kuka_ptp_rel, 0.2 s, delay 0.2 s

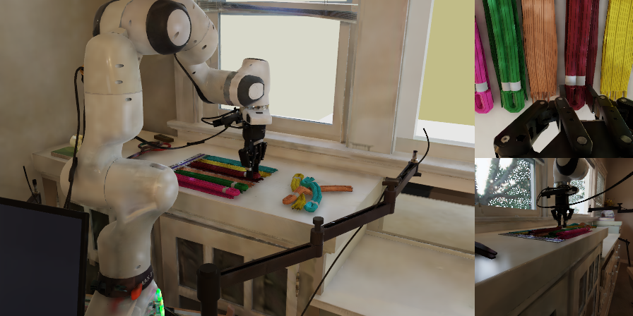R joints -2 2 -17 -126 1 127 88, 500 -174 27, -2 1 -100, 95 -30 -2, 30. Camera -790 -459 513, 92 24 -32, 25 -97 1

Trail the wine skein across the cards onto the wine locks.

PTP_REL {A1 0.00, A2 -0.07, A3 -0.02, A4 -0.28, A5 -0.33, A6 0.47, A7 0.54}
GRIP(0.0)
